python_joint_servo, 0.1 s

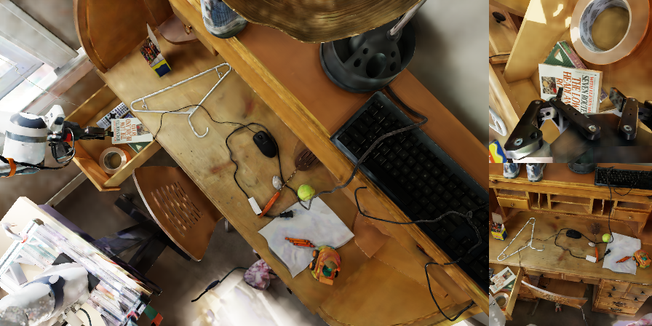R joints 35 51 8 -111 -71 132 65, 456 286 90, 38 -49 -79, -48 62 -62, 74. Camera 627 -287 1091, 7 5 -100, 58 -81 0
arm.servo_j([0.614, 0.883, 0.145, -1.933, -1.233, 2.301, 1.142])
arm.gripper.move(0.074)

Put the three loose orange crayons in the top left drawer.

arm.servo_j([0.587, 0.731, 0.180, -2.032, -1.177, 2.272, 1.075])
arm.gripper.move(0.075)
